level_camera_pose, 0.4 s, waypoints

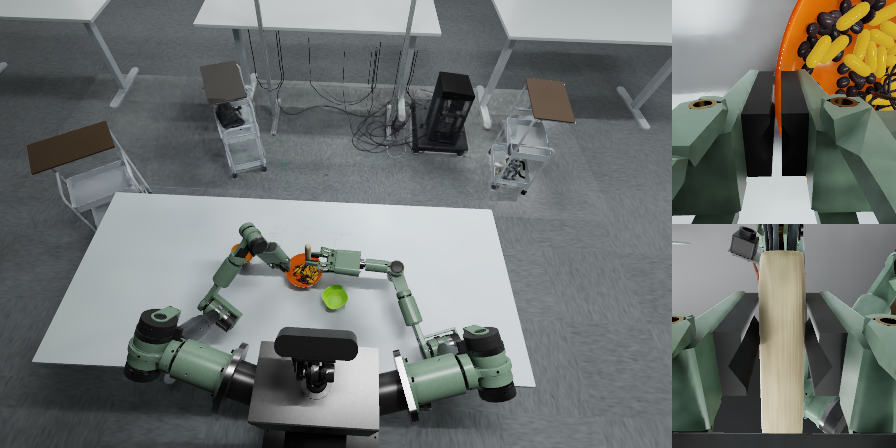R -77 1197 638, -99 4 13, -13 0 -99, 21. L -184 1330 661, 29 96 5, 96 -29 -5, 3. Camera 1391, 2 83 55, 100 -2 0
R481799409401504513487500401021 L454832415529596505596471495003

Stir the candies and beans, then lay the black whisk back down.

R472800409401504514486500401000 L454832415528596505596472495000
